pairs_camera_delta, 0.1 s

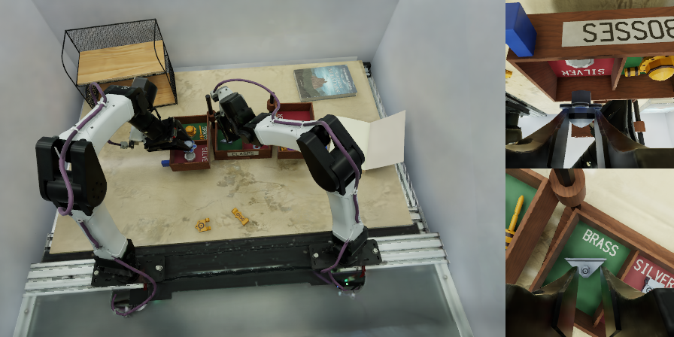R -79 -126 1003, -40 -24 88, 84 -49 25, 26. L -204 -73 914, 36 42 83, -2 -89 45, 27. Camera 902, -1 -47 -88

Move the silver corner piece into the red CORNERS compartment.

R: position x=+0 y=+0 z=+0 rotation rx=+0.0 ry=+0.0 rz=-0.1 grip=-1 | L: position x=-6 y=+0 z=-3 rotation rx=-1.5 ry=-2.8 rz=-0.3 grip=-27
